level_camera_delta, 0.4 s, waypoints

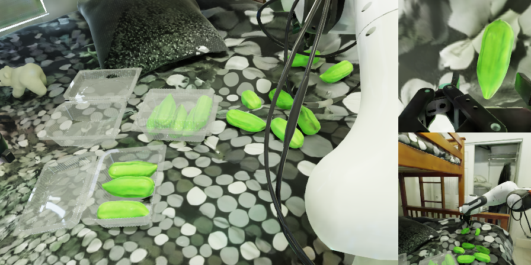R 264 612 1077, -1 95 32, 30 31 -90, 70. Camera 724, -7 67 74, 100 10 0

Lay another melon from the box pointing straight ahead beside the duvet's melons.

R316479443490509508499
